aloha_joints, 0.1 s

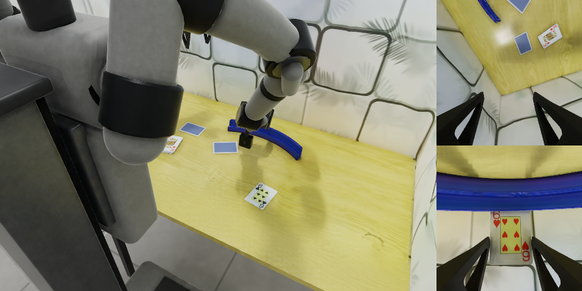R joints -64 19 -112 -69 -71 33 -31, 555 -108 92, 85 2 -52, -1 100 2, 60. L joints -97 13 -107 -40 33 -14 -70, 555 140 303, 1 0 -100, -91 43 -1, 75. Camera -262 -383 644, 68 37 -63, 48 -88 0
[-1.686, 0.219, -1.865, -0.700, 0.577, -0.244, -1.223, 0.83, -1.112, 0.338, -1.955, -1.209, -1.247, 0.570, -0.545, 0.67]

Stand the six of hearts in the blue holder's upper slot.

[-1.686, 0.219, -1.865, -0.700, 0.577, -0.244, -1.223, 0.85, -1.112, 0.338, -1.955, -1.209, -1.247, 0.570, -0.545, 0.61]
